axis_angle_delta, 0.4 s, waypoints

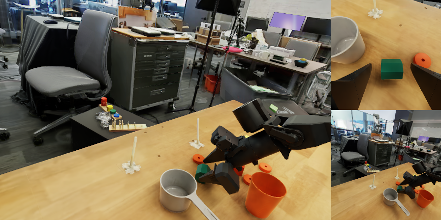R 617 158 37, 56 37 -74, 55 -83 1, 71. Camera 384 551 414, 66 -61 -44, -62 -77 13

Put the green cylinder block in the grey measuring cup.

position: 0.1 0.1 -0.5; rotation: -0.20 0.36 0.91 0.1; gripper: 4.4
